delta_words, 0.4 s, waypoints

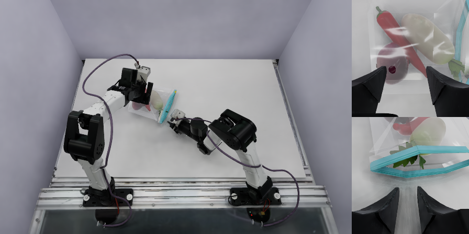R -23 943 533, -77 15 62, 56 -29 77, 30. L -160 865 613, 24 74 63, 94 -2 -33, 65. Camera 967, 0 86 50, 100 0 0

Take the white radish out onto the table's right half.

R right 7 up 21 away 1 tipaway 8 tipright 2 open 1 L right 0 tipaway 0 close 1
